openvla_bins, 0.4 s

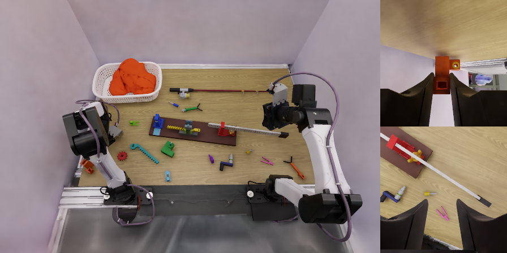R 317 -24 844, -28 -13 95, 90 -38 21, 43. L -434 129 950, -28 78 56, 84 48 -26, 24. Camera 938, 1 -49 -87

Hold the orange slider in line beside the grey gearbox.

128 128 128 128 128 128 129 128 127 128 128 128 128 0
